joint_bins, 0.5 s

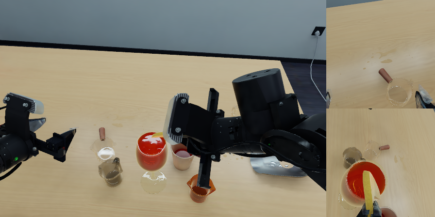R joints 36 62 62 -38 -24 -46, 224 -58 249, 31 76 -57, 93 -11 36, 6. L joints -20 35 31 -20 -2 0, 266 222 193, 86 -26 -43, -28 -96 1, 87. Camera -30 -55 605, 68 6 -74, 9 -100 0

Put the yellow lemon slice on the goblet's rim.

125 135 134 121 115 115 8 128 128 128 128 128 128 255
